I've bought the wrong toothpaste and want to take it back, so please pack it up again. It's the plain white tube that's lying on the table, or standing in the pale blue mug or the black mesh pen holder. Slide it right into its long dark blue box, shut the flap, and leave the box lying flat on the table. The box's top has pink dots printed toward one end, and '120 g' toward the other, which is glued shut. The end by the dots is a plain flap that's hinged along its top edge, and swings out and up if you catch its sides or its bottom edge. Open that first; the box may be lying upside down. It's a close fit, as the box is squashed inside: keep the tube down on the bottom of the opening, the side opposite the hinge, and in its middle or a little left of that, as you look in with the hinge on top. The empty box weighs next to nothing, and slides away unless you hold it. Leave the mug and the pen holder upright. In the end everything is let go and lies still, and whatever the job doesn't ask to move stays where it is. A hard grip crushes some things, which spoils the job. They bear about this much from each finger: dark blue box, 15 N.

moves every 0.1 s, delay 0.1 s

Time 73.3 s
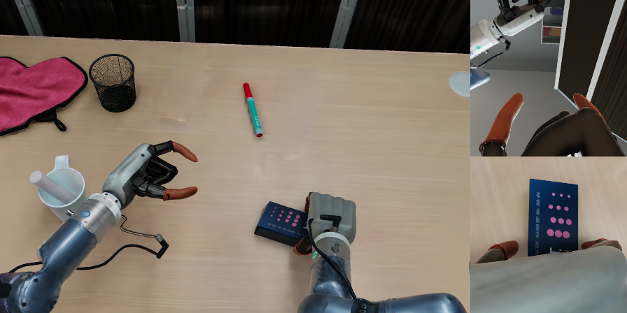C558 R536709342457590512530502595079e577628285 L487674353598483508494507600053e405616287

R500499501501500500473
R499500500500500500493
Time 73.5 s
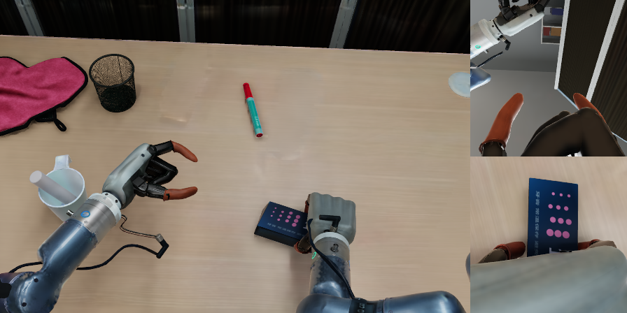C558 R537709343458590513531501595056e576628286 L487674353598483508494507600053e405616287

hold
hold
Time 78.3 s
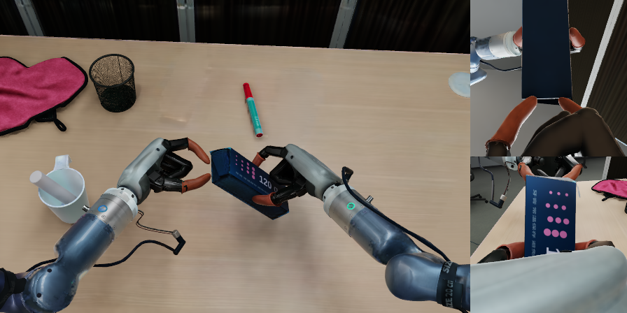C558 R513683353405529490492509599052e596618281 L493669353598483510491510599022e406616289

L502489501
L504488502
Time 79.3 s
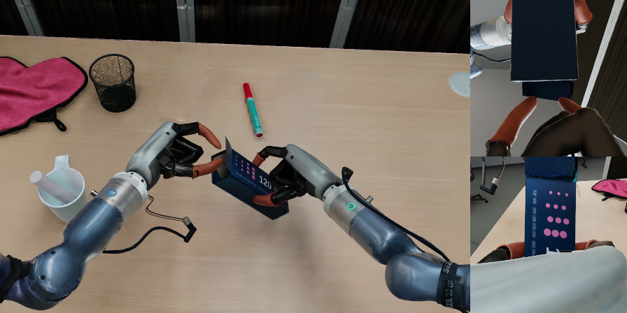C558 R513683352405530490492509599052e596618281 L498661354598484510491509599022e406612292

hold
L487499499
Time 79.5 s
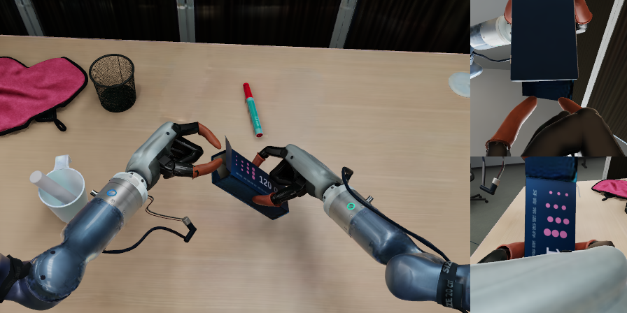C558 R513683352405530490492509599052e596618281 L498661354598484510491509599022e406612292

R500501501500499499500 L473497498500500502500
R500501501499499498500 L463500499499500511500
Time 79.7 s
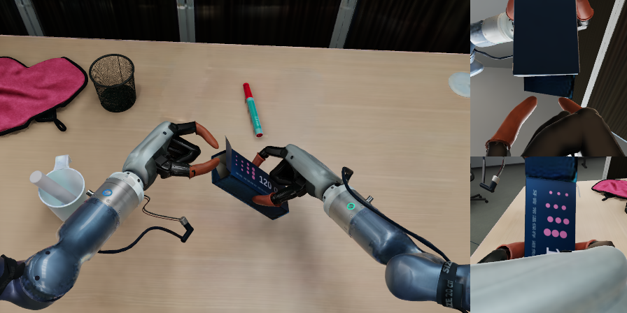C558 R513683352405530490492509599052e596618281 L495660354598483510491509599022e404610292

R501501502499499497500 L463500499498501516500
R500499502 L477499501499500510500
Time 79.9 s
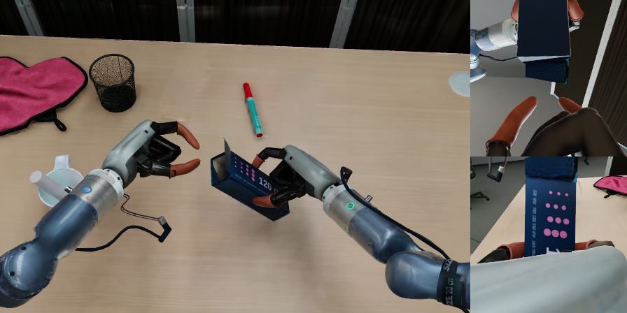C558 R513684352406531489491510599052e596617281 L487660353599493510491509599022e400605291

R500499503 L479500501499500511505
R500500502500498498500 L475502498499501516505
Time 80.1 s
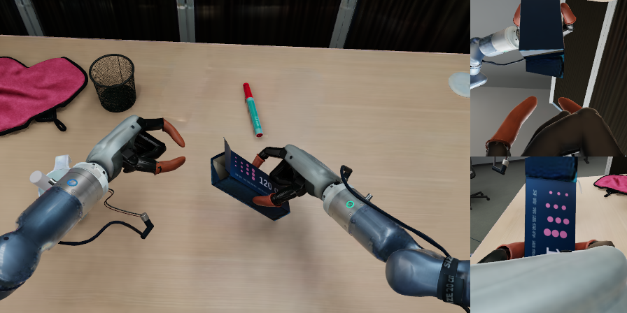C558 R513683352406532488491510599052e596617282 L483660354600501510490509599022e398599292

R500500503499498497500 L468499501499500518500
R501500503499499497500 L468500501499500518500
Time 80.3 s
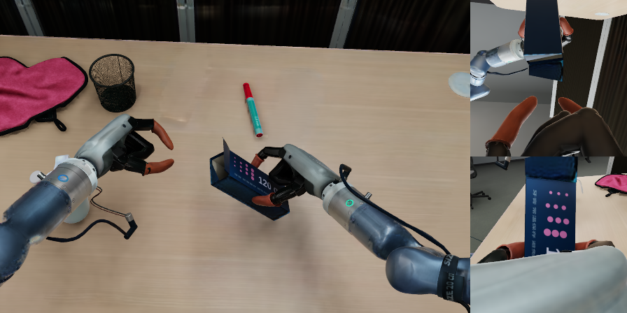C558 R513684353406533487490511599052e596616282 L477661353599513509490509599022e397592293

R500500503499499498500 L469499501499501519506
R500501502499498498500 L469500501498500519506
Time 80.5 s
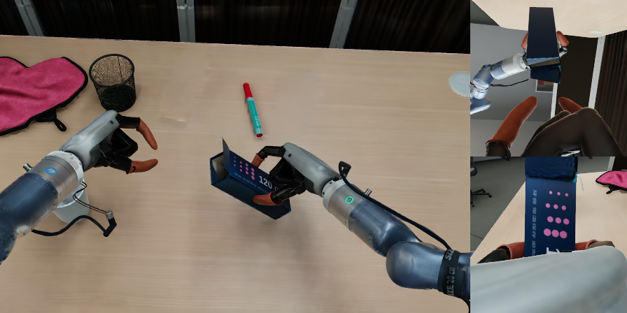C558 R513684353407534486490512599052e596615284 L469661353595530508489508599022e397583296

R500501502499498497500 L469499501499500518506
R501501503499499497500 L469499500499500518506
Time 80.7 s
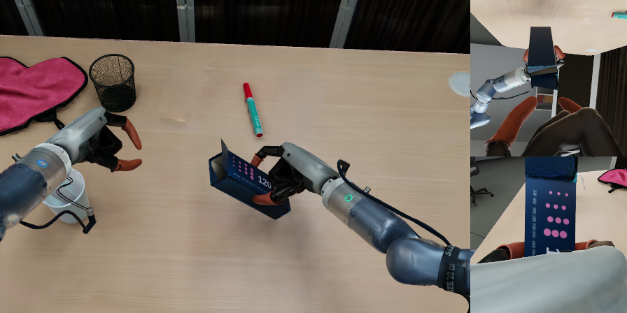C558 R513684353408535485489513599052e596614284 L465661353591540507489508599023e398578297

R500500502499499498500 L469499501499500518507
R500501501499498498500 L469499501499501518506
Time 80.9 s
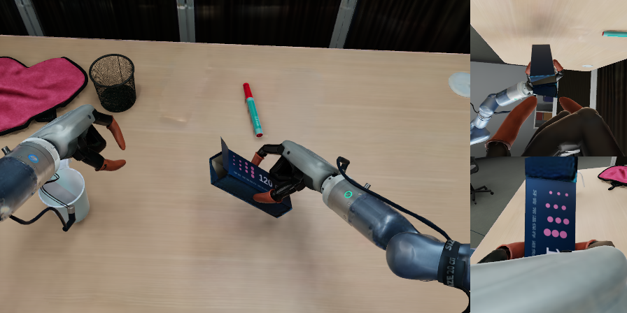C558 R513684354408537484489513598052e596613285 L458662353585552507488507599024e399572298

R500501501499498497500 L469500501499501519507
R500501502499498497500 L469500501499500519507
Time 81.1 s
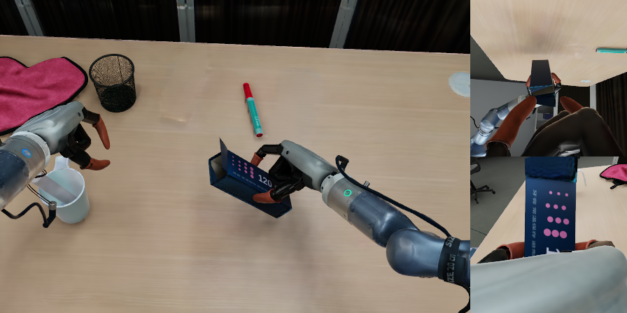C558 R513684354409538483488514598052e596613286 L452662353577563505488506599026e402568299

R500500502499499498500 L470499500499500518508
R500501501499498497500 L470499500499500518506
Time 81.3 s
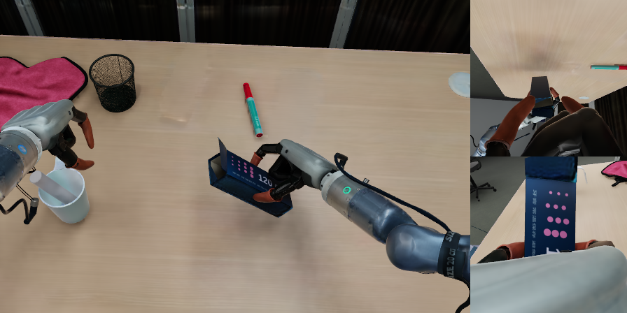C558 R513684354410539482487515598052e595611288 L446662353568574505488505599029e404564300

R500501501499498497500 L470500500499500518507
R500501501499498498500 L471500500498500518507
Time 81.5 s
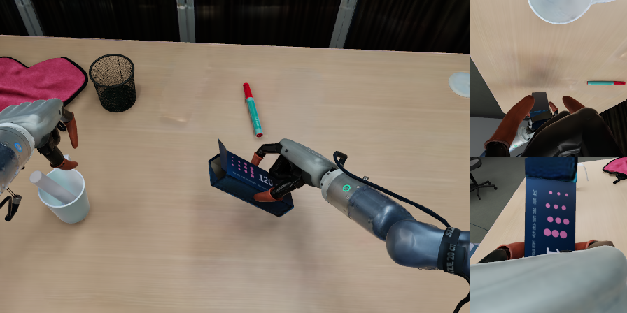C558 R513685354411541481486516598052e595610289 L439662353557582504488504599030e407562302

R500501501499499498500 L470500500498500518508
R501501502499499497500 L470500501499501518507
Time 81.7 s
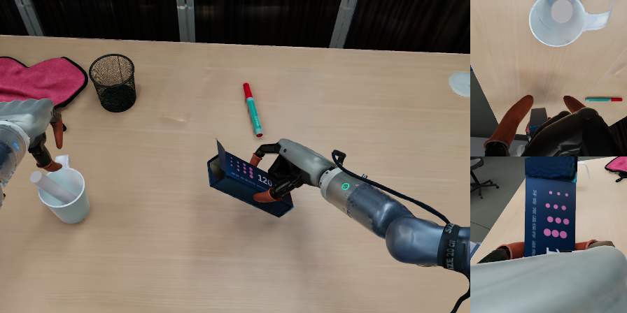C558 R513685354411541480486517597052e595609290 L433662353545589502488504599033e410560303

R500500502499498497500 L471501501499500518507
R500501502499498498500 L475502500499500516506
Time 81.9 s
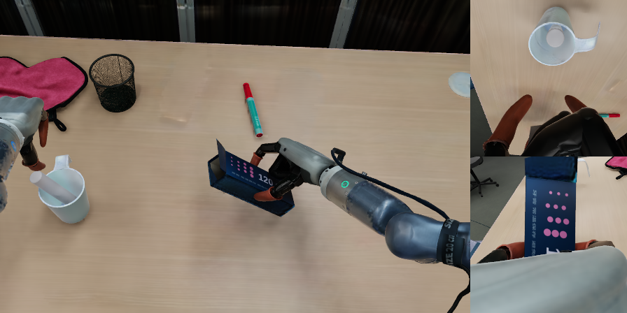C558 R513685355412543479485518597052e595608291 L427662353533594501488503599035e412560305

L484502500500500510505
R500500502500499498500 L491508500500500506506
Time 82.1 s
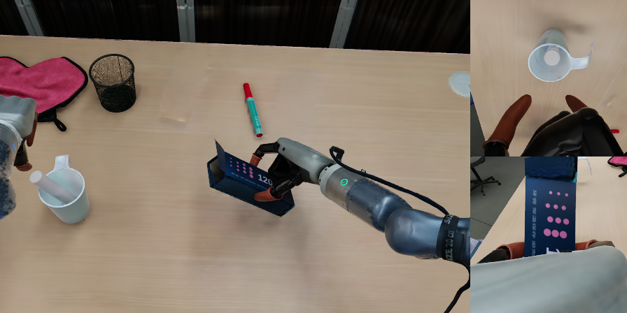C558 R513686355413543478485519597052e594607292 L422663353523597501488502599037e415561307

L495512500500500504506
L498513500499500503505
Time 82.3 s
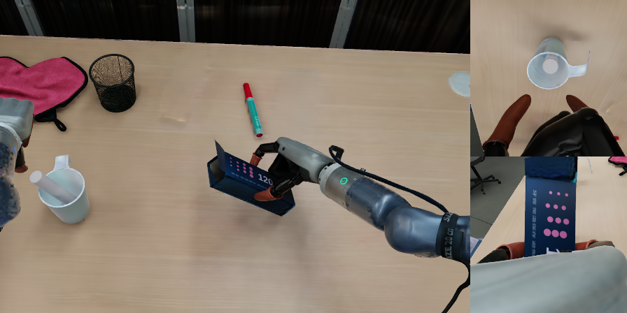C558 R513685355413544477484519597052e594607292 L421665353519598501488501599038e416564308

L498511500
L498509500500500502500
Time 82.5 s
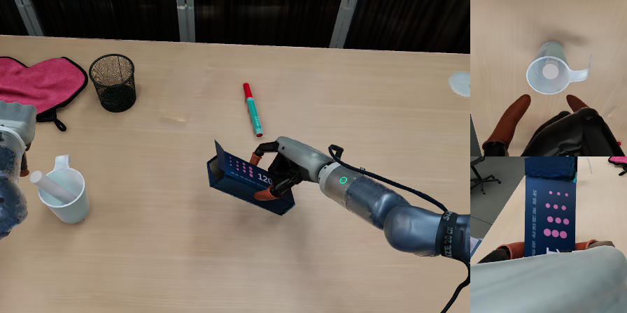C558 R513686355413544477484519597052e594607292 L420667353518598500488502599038e417566309

R500500500499499499500 L497508500
L498508500500500502500
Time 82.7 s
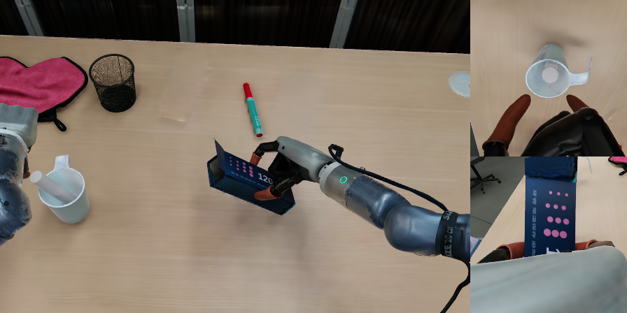C558 R513686355414545477484520597052e594606293 L420668353517599500488502599038e417568310

L497507500
R500501500 L498507499500500502500
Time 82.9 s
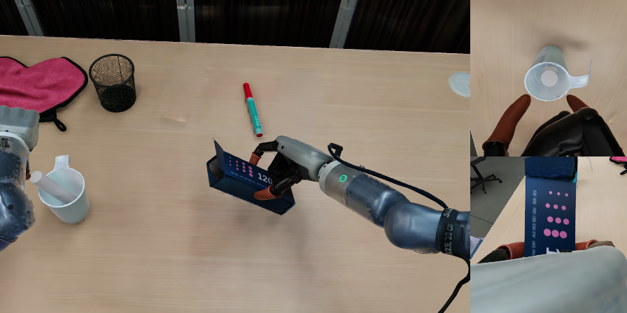C558 R513685355414545476484520597052e594606293 L420670354515599501488501599038e418569310

L498504500
L499502500
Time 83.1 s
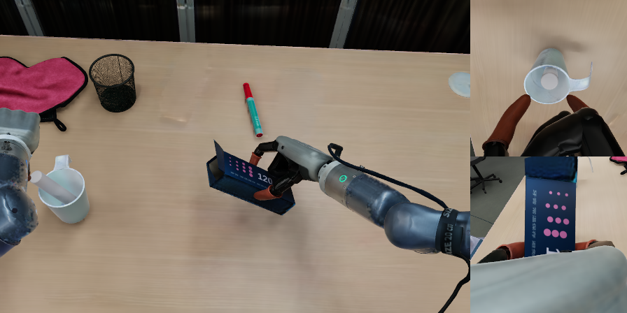C558 R513685355414545476484520597052e594606293 L420671353514599501488501599038e418571310

hold
hold
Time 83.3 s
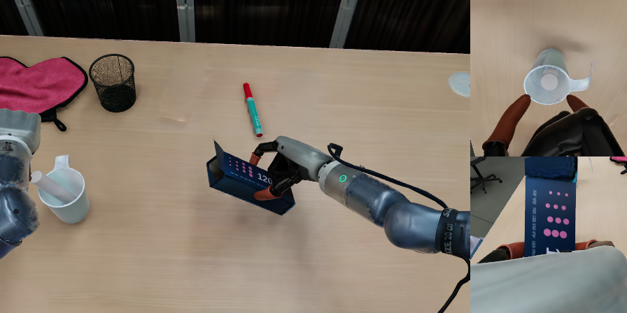C558 R513686355414545476484520597052e594606293 L419671354514599501488501599038e418571311

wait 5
L501510500
L503518500
L504516499
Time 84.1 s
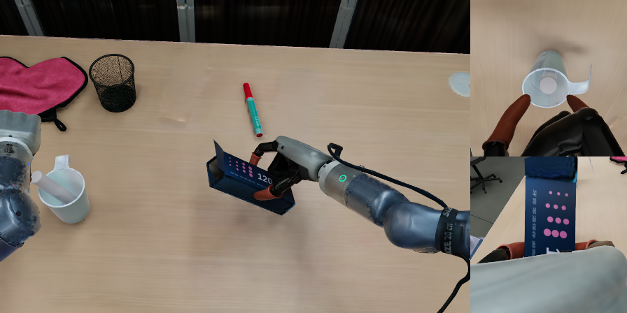C558 R513686355414545476484520597052e593606293 L420675354513599501487501599038e419574311

L503513500
L502511501
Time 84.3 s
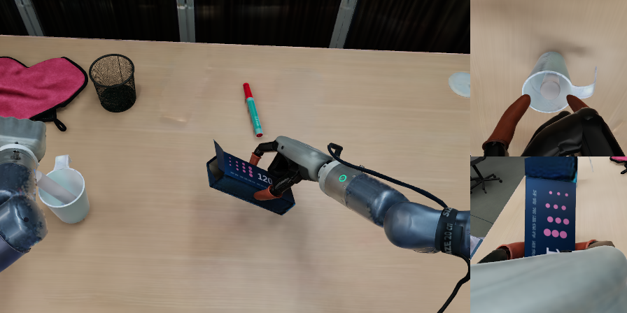C558 R513686355414545476484520597052e593606293 L420677354514599500488501599038e419577311

L503511500
L503508500
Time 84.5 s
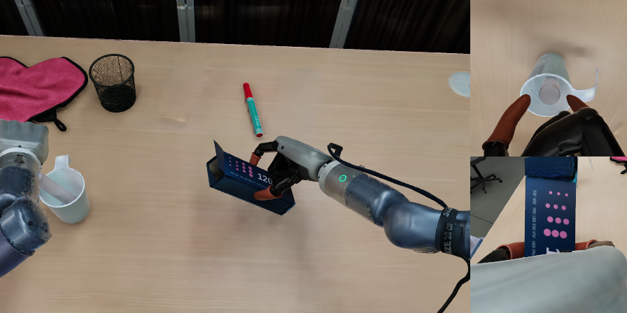C558 R513686355414545476484520597052e593606293 L420679354514599500488501599038e419579312

L502505500
L501505501
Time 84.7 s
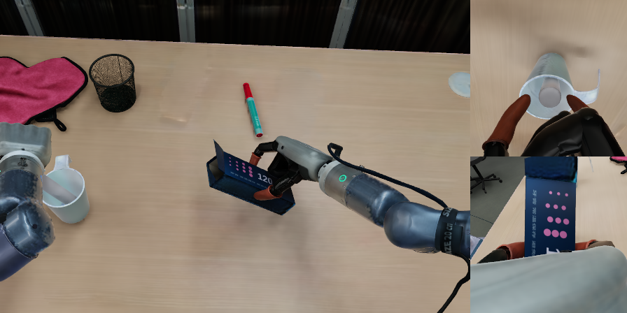C558 R513686355414545476484520597052e593606293 L421681353514599500488501599038e420581312

L501506501
L502507500
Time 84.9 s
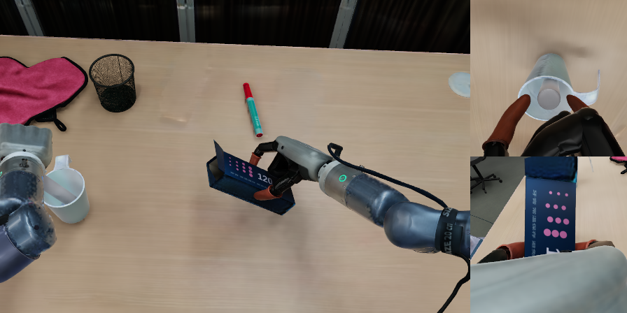C558 R513686355414545476484520597052e593606293 L421682354513599501488501599039e420582312

L502506500
L501503500500500499460
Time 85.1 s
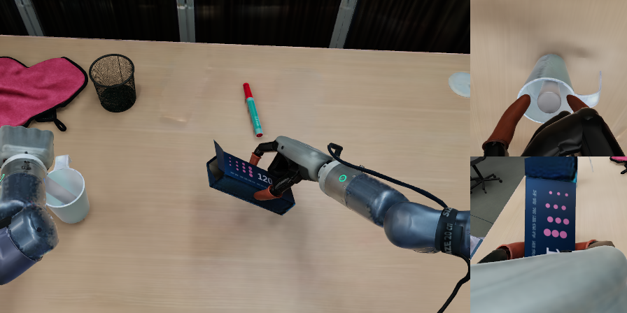C558 R513686355414545476484520597052e593606293 L421683354513599501488501599039e420583312

L501501500500500499460
L500500500500500500483
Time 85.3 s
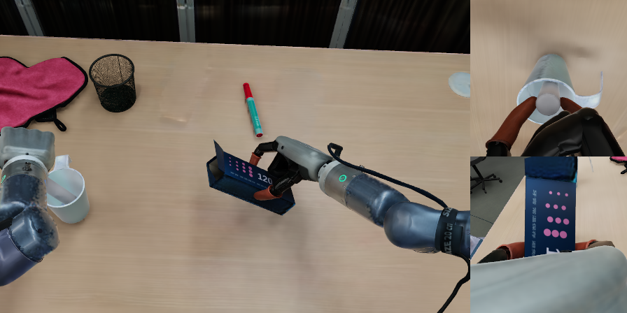C558 R513686355414545476484520597052e593606293 L421684354514599500488501599022e420583312

L500500500500500500483
L500500500500500500483
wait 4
L500487500
L499473500
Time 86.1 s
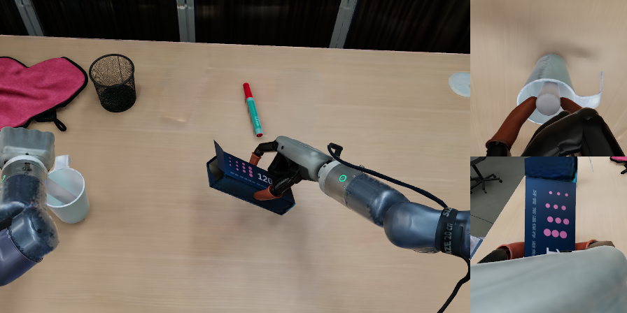C558 R513686355414545476484520597052e593606293 L421683353514599500488502599022e420582312

L497456503
L496447503
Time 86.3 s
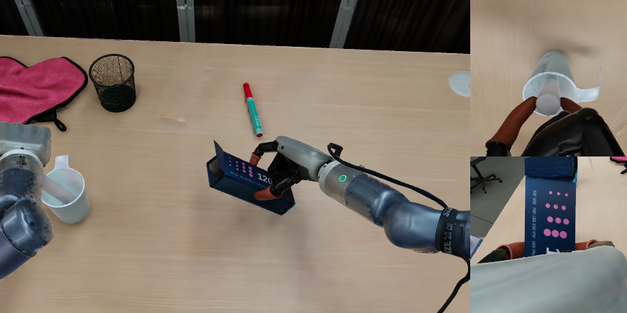C558 R513686355414545476484520597052e593606293 L421675353514599499488503599022e419574311

L499443505501499499490
L503444506502499498490
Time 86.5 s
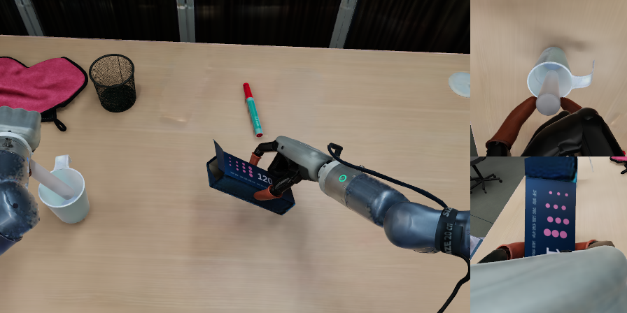C558 R513686355414545476484520597052e593606293 L420666353514599499487503599022e418566309

L515461513503497494490
L525480518503496491490
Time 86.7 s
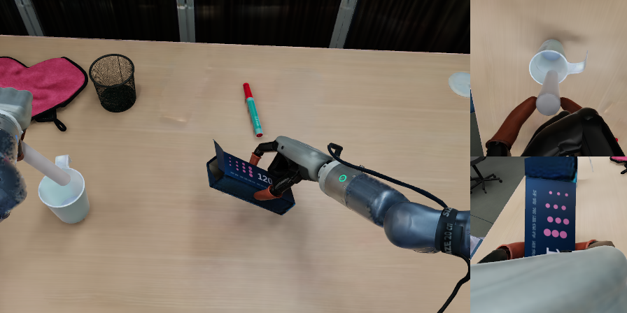C558 R513686355414545476484520597052e593606293 L422657354516599501486502599022e418557306

L531489520503496490490
L532490517504495489490
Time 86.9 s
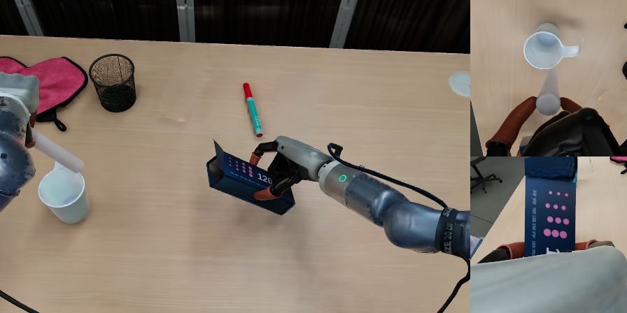C558 R513686355414545476484520597052e593606293 L427653358523597503483501599022e419554306

L534492512504495488490
L532494509503496490490
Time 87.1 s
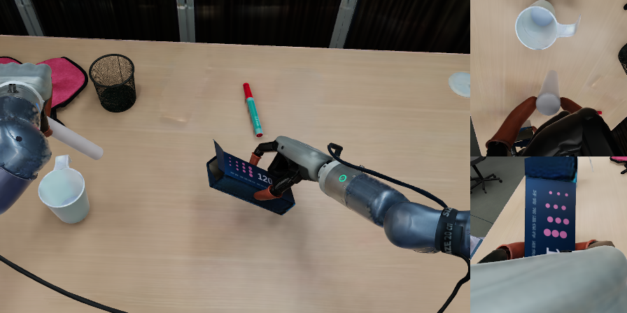C558 R513686355414545476484520597052e593606293 L434652361531595506479500598022e421553306

L531493500503496491490
L533493491503495490490
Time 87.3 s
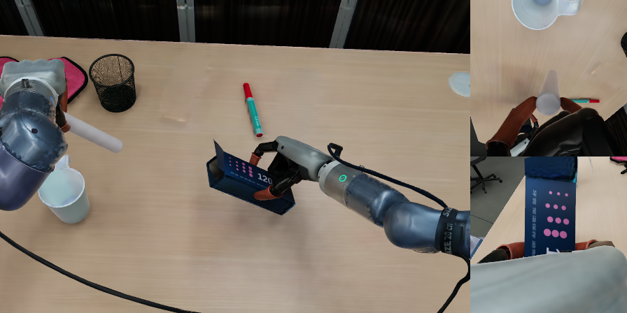C558 R513686355414545476484520597052e593606293 L440650362537592509476500597022e423554307

L532494486503496490490
L529494482503497491490
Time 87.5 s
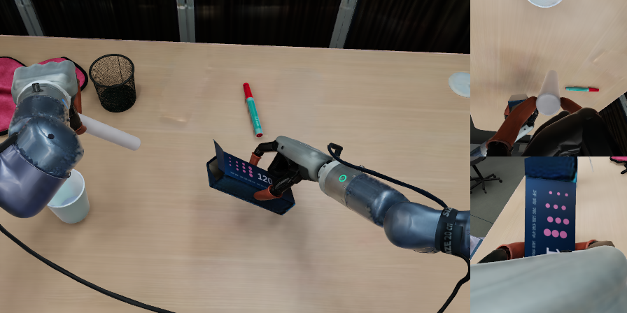C558 R513686355414545476484520597052e593606293 L447649359544589513472500596022e425554308

L527495478502497492490
L527495476502497493490
